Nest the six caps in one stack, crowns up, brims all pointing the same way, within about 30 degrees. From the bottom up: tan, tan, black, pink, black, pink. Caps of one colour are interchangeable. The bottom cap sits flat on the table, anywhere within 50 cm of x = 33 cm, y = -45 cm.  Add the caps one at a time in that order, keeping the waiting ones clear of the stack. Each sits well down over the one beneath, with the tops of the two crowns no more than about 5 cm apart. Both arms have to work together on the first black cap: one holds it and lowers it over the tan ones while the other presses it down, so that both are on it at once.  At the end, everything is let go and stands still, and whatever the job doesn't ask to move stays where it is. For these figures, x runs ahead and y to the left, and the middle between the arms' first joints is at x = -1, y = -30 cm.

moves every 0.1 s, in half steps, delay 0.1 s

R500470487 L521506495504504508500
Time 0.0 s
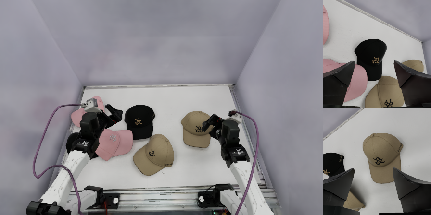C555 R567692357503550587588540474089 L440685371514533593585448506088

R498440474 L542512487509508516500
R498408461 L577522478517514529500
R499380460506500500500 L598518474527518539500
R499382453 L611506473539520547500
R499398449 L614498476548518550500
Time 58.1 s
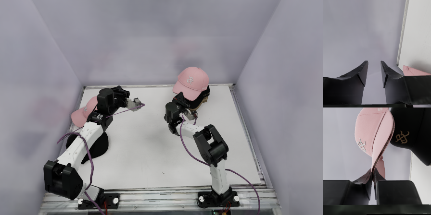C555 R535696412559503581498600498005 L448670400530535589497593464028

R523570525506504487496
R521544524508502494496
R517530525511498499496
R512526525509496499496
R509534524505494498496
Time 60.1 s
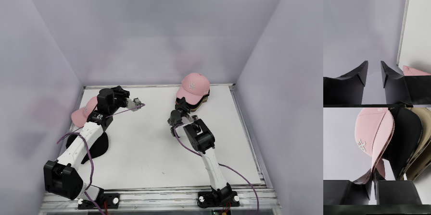C555 R541718420561496579504600502005 L448670400530535589497593464028

R499506497
R499504497
R498504499
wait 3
R500500500500500500540 L503510484497492497500
R500500500500500500540 L505522468494484494500
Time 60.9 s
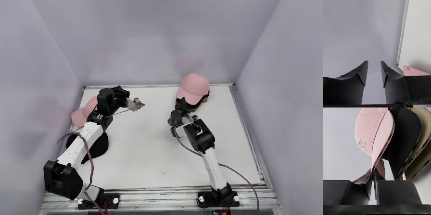C555 R541718420561496579505600501011 L448670400530535589497593464028

R495502490500502500540 L508540441489470488500
R492504480499502502518 L513548418485460482500
R484506467499504502514 L514544399486448478506
R475506455499504502506 L502546391487436476506
R460498444 L485562389488426481513
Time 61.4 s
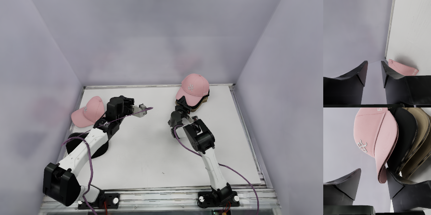C555 R541720418560497580505600500059 L451680389516543589507590456031

R455494434503504503500 L474578390488420485509
R468466445502504501500 L461586398492416493515
R485438457500504500500 L452588405496414499509
R498394468497498497500 L444592422499414508512
R503354473495492496500 L439598432499416516507
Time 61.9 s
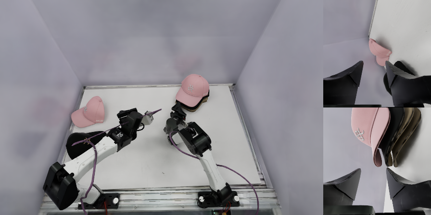C555 R533722409557498582507600497060 L450693372482549585530586458051

R503342473487480489500 L432594447500420523507
R503354473478468484500 L430576459504424525500
R504384459469460479500 L430556476505428527500
R504408444464456477500 L429548486505432529500
R501424424464456477500 L417548495509432529500
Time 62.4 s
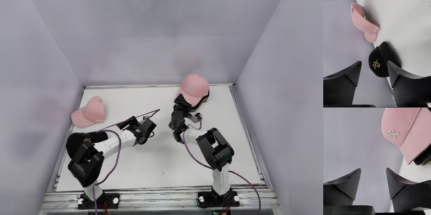C555 R534691402541502591515599492060 L440716365438548562534588467058

R494432407465456479500 L410548497513436530500
R491448402468462483500 L416544499521444526500
R493462404469466485500 L426540500526454524500
R493484422471474486500 L441530501523466520500
R489500435475480487500 L450524504518474517500
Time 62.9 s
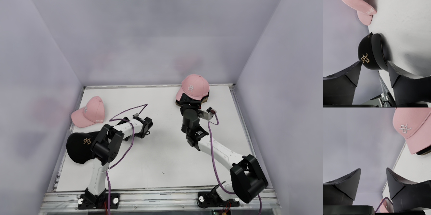C555 R535674387521510597523596485060 L427730366416538539534593483058

R490514456480488489500 L470504502512484515500
R492514474486494491500 L482488502508494513500
R497508484493498496500 L494476500504500512500
R499498489 L496474501502502511500
R501490490 L496474501501504511500
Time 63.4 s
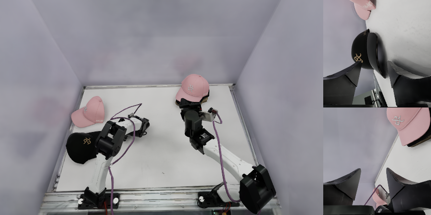C555 R533676382514520597530593477060 L422735366411534532533594493058

R501486490 L497474501501504511500
R503486492 L497476501499504510500
R504486493 L500482500499502508500
R507490498 L500488500
R506496500 L503494499
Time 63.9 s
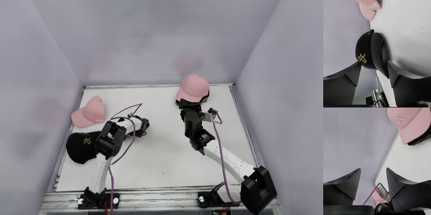C555 R533675381512519597530593478060 L422732367410530533529595493058

R506500502
R504500501 L501504498
L500506500
L500506500
L502506501
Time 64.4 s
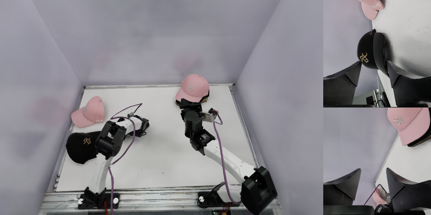C555 R533675381514519597530593478060 L422731367410529533528596493058

L502506501
L499518497497500497500
L498528495495500496500
L484532490492500493500
L470536483486500493500
L451530481487500494500
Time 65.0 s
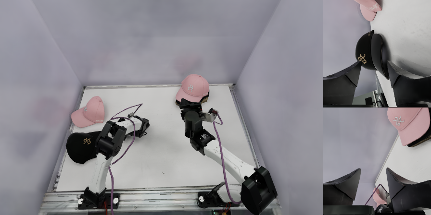C555 R533675381514519597530593478060 L421734367410529534528596492058

L438512489494498492500
L500500500500500500500
L500500500
L511500504
L506502496
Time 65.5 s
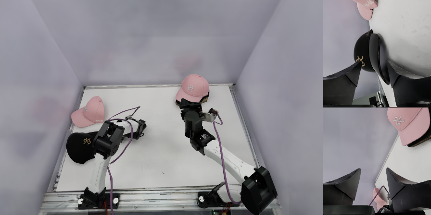C555 R533675381514519597530593478060 L417736366410528533526596489058

L503500492
L504502495
L504502495
L503502497
L508494494501500496500
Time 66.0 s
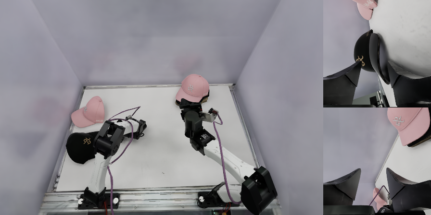C555 R533675381514519597530593478060 L417736366410528533526596489058

L514488490500500494500
L502484488501502490500
L489482488501500485500
L470482488503500486500
L460480495505500487500
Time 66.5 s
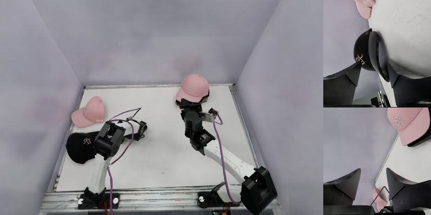C555 R533675381514519597530593478060 L418736364411530534526595486058

L458486500506498489500
L458492505505498491500
L475496506504498493500
L485494506504500493500
L492490506504500493500
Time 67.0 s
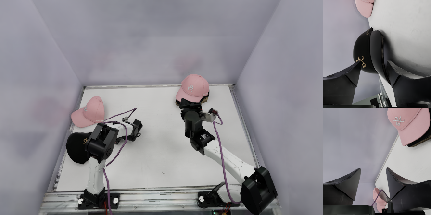C555 R533675381514519597530593478060 L412735363411532534529595486058

L492488504504500493500
L492488499504498493500
L490486499504498493500
L492488499504498495500
L494494500
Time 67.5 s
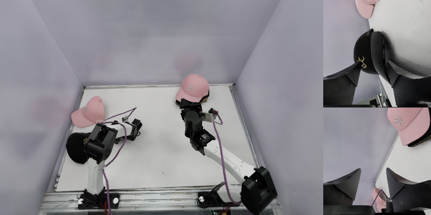C555 R533675381514519597530593478060 L412734363412533535530595488058

hold
L499506497
L499504497
hold
hold
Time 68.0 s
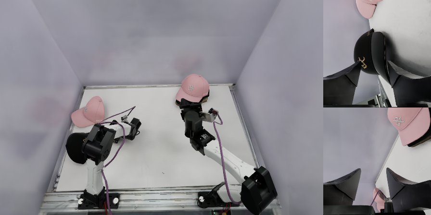C555 R533675381514519597530593478060 L411733363412534534532594489058

hold
L500502500500500500460
L500502500500500500460
L500502500500500500460
L500502500500500500480
L500502500500500500486
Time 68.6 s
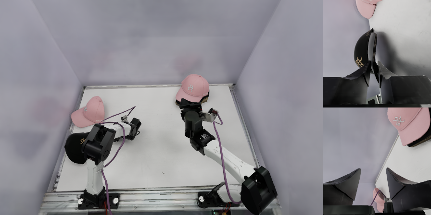C555 R533675381514519597530593478060 L411733363412532535530595489012

L501508498499498497489
L503510497498498495490
L503510497498498495490
L503488499
L503462499
L501422504499504496490
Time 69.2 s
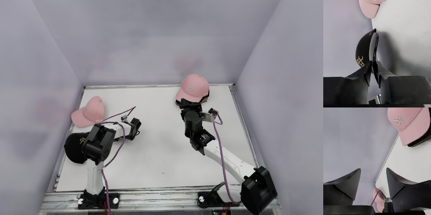C555 R533675381514519597530593478060 L411732363411531535529595488011

L501384509504508495490
L502358520508516496491
L504350525507524498494
L501360528504528506500
L495368528502530513500
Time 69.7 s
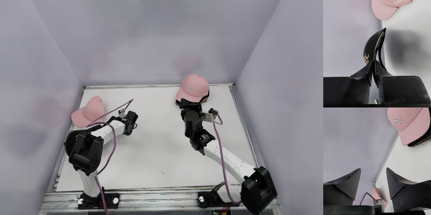C555 R533675381514519597530593478060 L411713365416536541535593490005

L492382529502530518500
L491392533504530520496
L491402537506534519496
L492408542511536518496
L494418549513546517496
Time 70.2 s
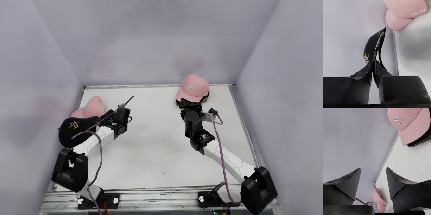C555 R533675381514519597530593478060 L410698369426534558530594483005

L496424556516554516496
L499428563518562517496
L506424570520568515496
L517420574525572515496
L526418572527574514496
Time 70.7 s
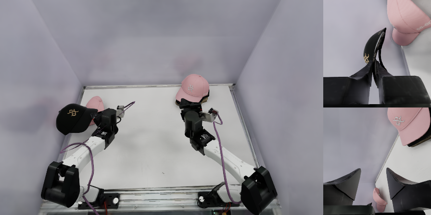C555 R533675381514519597530593478060 L407693378448531579519595475005

L540416569528576512496
L547414565530578512496
L561410561532578513496
L571410558532580511496
L587410553534580512496
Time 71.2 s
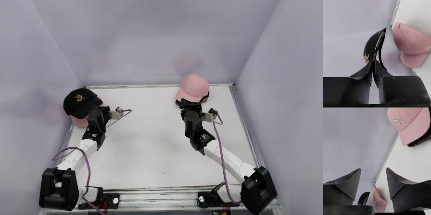C555 R533675381514519597530593478060 L411689389485527595507596473005

L599406551535582510496
L618404551537582510496
L630404553539582509496
L650404549541580510496
L663406541542578508496
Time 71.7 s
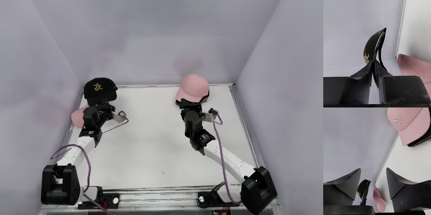C555 R533675381514519597530593478060 L427686397530523593497597477005

L679410532542574508496
L695412525542572506496
L695420518540566505496
L690426514539560503496
L682432512537554502496
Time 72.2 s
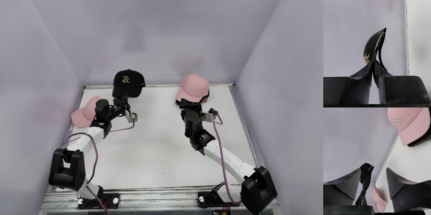C555 R533675381514519597530593478060 L459684402566518573489598486005

L681436509537550502496
L680444507535546502496
L678450504536542500496
L676462504532540498496
L674472505530538500496
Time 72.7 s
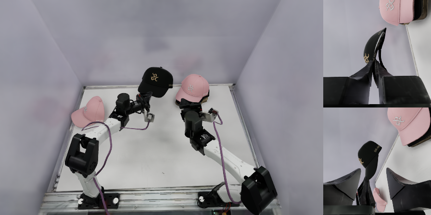C555 R533675381514519597530593478060 L493684404585515550485599497005

L671484508528536499496
L668494509528534499496
L653504510526530498496
L638510510523526500496
L609506508520520498496
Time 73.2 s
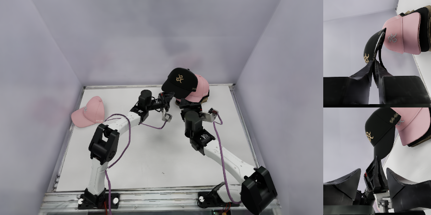C555 R533675381514519597530593478060 L526692407595514529483598506005

L587494507520516496496
L557476501521510495496
L537462498522506493496
L525456494520504492496
L523450495522504493496
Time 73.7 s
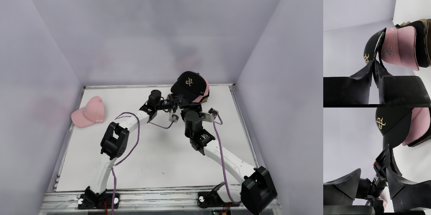C555 R533675381514519597530593478060 L534698408596516524482598506005

L523452495522504493496
L523450495522502493496
L519458494518502491496
L515472494513502494496
L506486500508500496496
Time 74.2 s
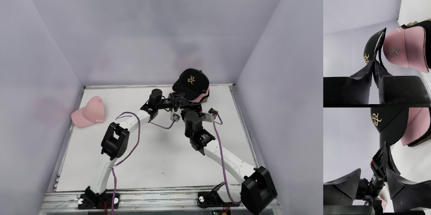C555 R533675381514519597530593478060 L537693407597513523484598512005

L498492506
L496498507
L494502506
L494502504
L496504505
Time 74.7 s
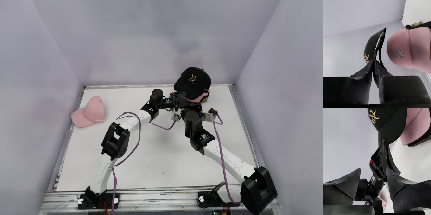C555 R533675381514519597530593478060 L538691407597510522486598516005

L499520510497498490496
L498536518495498484496
L504558527493498477496
L506578532488500473496
L508576532490500480496
L508558532494500485496
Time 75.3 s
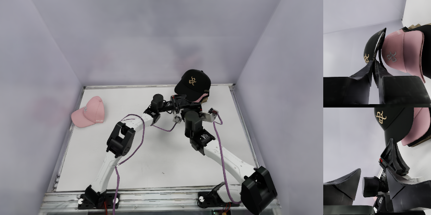C555 R533675381514519597530593478060 L540702410597502523494599514005

L507530530499500489496
L505508529503500491496
L502506524501500492496
L500516519
L495518513
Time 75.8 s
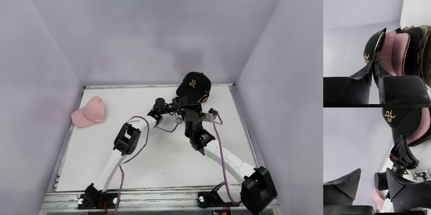C555 R533675381514519597530593478060 L543711414597497523500599515005

L492512510
L491502508
L491498508
L491500508
L491498508
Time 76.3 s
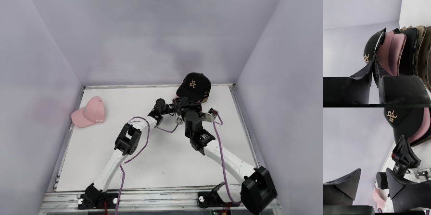C555 R533675381514519597530593478060 L544713415597497523500599514005

L491500508
L492500506
L494500504
hold
hold
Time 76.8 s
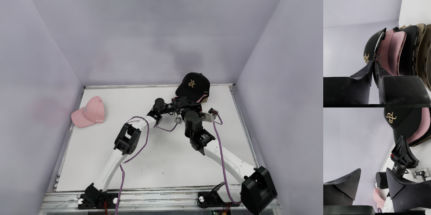C555 R533675381514519597530593478060 L542713416597496523501599512005

hold
hold
L503498499499500502540
L503498499500500500540
L503498499500500500540
L503500499499500502519
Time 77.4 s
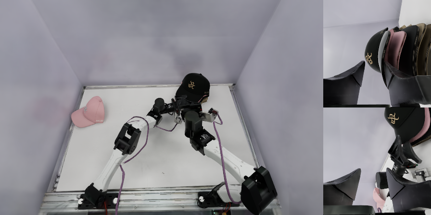C555 R533675381514519597530593478060 L542713416597496523501599512044

L503500499499500502514
L503500499499500502506
hold
hold
hold
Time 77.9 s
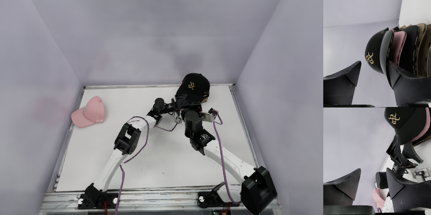C555 R533675381514519597530593478060 L542713416597497523501599512059

L492500491
L484500484
L472502471
L460492463
L447472456508500496500
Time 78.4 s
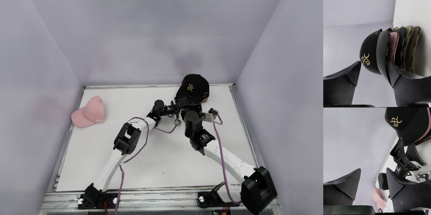C555 R533675381514519597530593478060 L540720413597502523497600507059

L438456453511500491500
L436434470514490490500
L438420485514482490500
L432416502511466493500
L424418512510454495500
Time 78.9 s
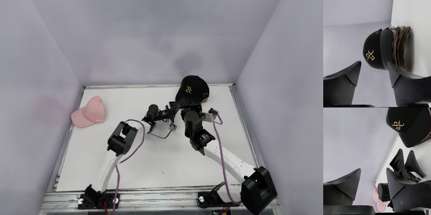C555 R533675381514519597530593478060 L532717406597501526497600508059

L411440524508440496500
L404460533507430498500
L398486537504424499500
L395502536502422501500
L388502536503420499505
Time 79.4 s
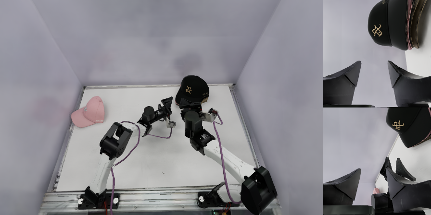C555 R533675381514519597530593478060 L517711410583502556493599508059

L386496531504420499505
L382488523507420498507
L379482520507422498500
L371482517505422498507
L366484515505420498505
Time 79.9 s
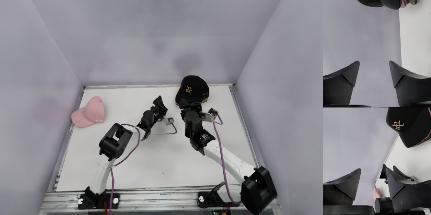C555 R533675381514519597530593478060 L498716417550506586485599502067

L359486511503420497506
L353490509503420499500
L348496507501420498506
L343502507499420497500
L334506510496420499505
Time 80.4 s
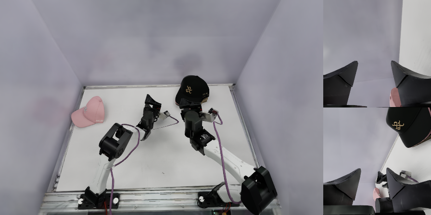C555 R533675381514519597530593478060 L478716419510506599484599495076

L328508513497418497500
L330516509495418496500
L336528505493420496500
L339546502491420497500
L340558498487422500500
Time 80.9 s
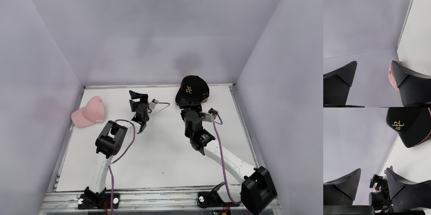C555 R533675381514519597530593478060 L447711423461506592489599489079

L342560492485422501500
L346556487485422501500
L360556484486426504500
L373558482488432504500
L398568476489444507500
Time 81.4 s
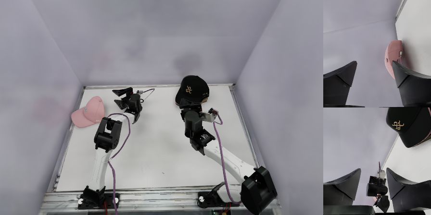C555 R533675381514519597530593478060 L421714426426508567495598483079

L418574474489454507500
L447562475492468506500
L471546479493480502500
L485532482496488501500
L490524486498490499500
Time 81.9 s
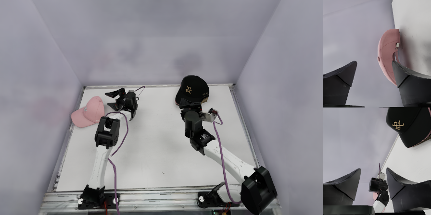C555 R533675381514519597530593478060 L411720424416509554496597478079

L491522489500492500500
L491522489500492500500
L493522489500494500500
L492522493
L495518496
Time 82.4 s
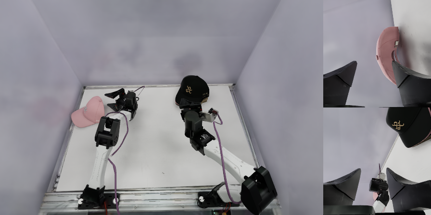C555 R533675381514519597530593478060 L411721423415508552496598478079

L495512496
L496504499
hold
hold
hold
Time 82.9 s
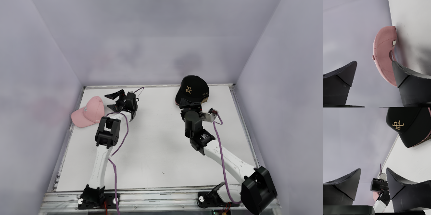C555 R533675381514519597530593478060 L410723422414509551496597477079

hold
hold
L501502492507500498500
L501504484516498497500
L501504479530496493500
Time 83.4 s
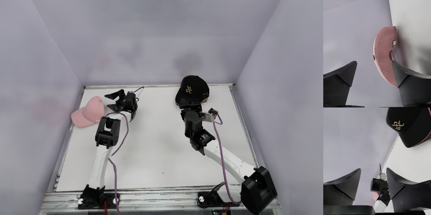C555 R533675381514519597530593478060 L410724422414508551497598480079

L501500479541494491500
L494496481546494490500
L488502481543496492500
L469508479527498496500
L451506481513498498500
